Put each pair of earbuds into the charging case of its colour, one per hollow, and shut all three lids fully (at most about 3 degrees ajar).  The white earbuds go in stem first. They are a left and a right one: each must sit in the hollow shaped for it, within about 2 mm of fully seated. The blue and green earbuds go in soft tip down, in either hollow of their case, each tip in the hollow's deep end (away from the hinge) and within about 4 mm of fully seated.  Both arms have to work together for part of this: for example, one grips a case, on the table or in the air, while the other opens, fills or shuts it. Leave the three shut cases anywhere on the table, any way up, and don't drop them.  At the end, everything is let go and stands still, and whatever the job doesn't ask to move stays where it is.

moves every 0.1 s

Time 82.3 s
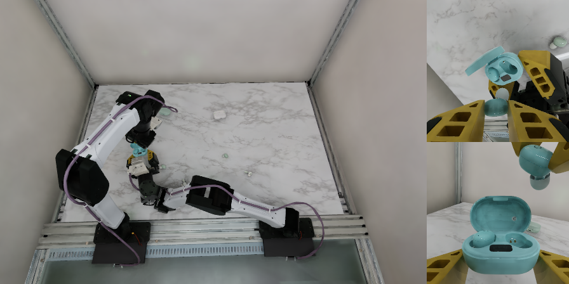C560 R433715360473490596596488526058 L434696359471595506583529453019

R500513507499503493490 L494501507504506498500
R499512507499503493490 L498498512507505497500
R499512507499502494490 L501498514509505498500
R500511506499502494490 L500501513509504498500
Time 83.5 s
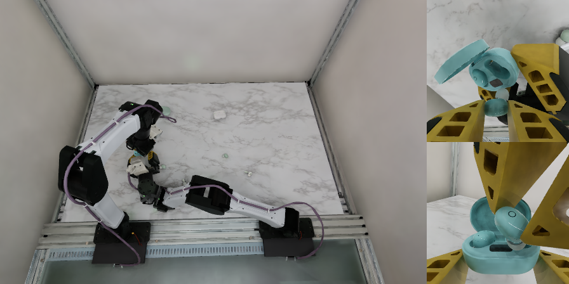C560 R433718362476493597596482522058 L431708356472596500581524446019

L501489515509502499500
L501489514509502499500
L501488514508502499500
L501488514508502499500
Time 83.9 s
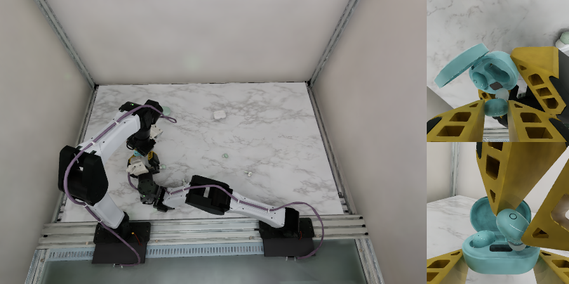C560 R433718362476493597596482522058 L432708357472596501580524446019

L500488513508501499500
L500488511507501500500
L500488509506500500500
L499489507505500500500
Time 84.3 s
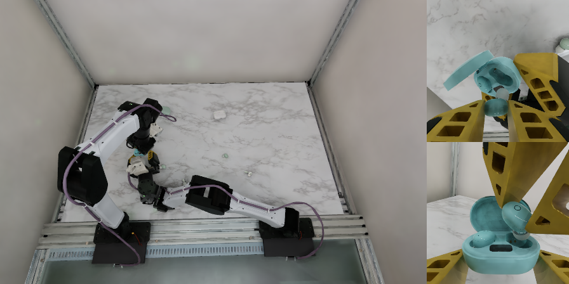C560 R433718362476493597596482522058 L432707359473596505580525446019

L499492505504500501500
L498496502
L498499501
hold
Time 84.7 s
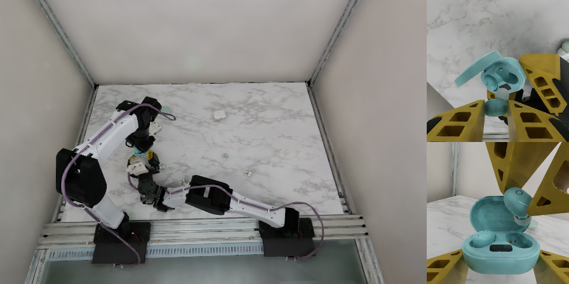C560 R433718362476493597596482522058 L432705360473596508580527447019

hold
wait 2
L502502499498504502500
L503503499497508505500
L504507499496512507500
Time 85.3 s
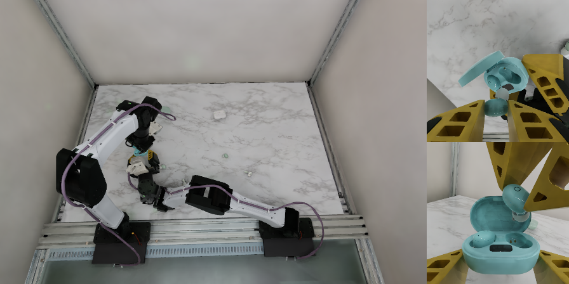C560 R433718362476493597596482522058 L431705360471595509578529444019

L505510498495513508500
L505513498494512508500
L503516498494509506500
L502520498494505505500
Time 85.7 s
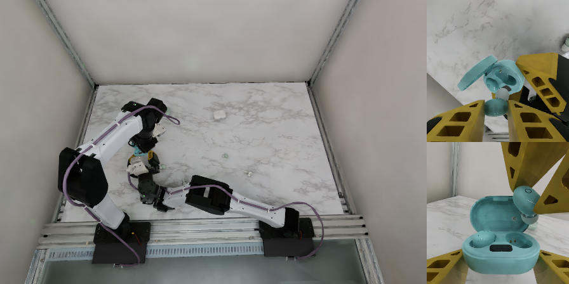C560 R433718362476493597596482522058 L433705361467594511571532437019

L501521498495503503500
L501520496495503503500
L500519495494502503500
L500518494494502503500
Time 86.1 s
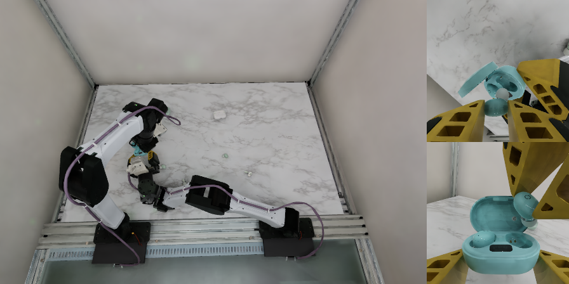C560 R433718362476493597596482522058 L433706362467594512570533436019

L500517493494502503500
L500516493494502503500
L500516492494502503500
L500514493494501502500
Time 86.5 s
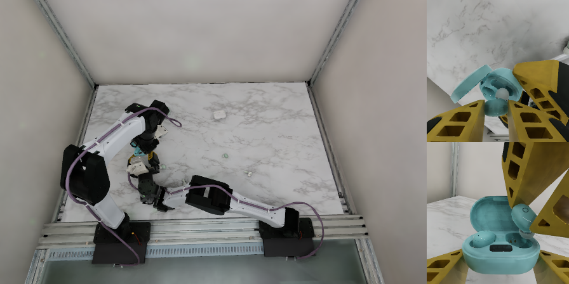C560 R433718362476493597596482522058 L433709361466593510569532435019

L499509496496501501500
L499503498
hold
hold
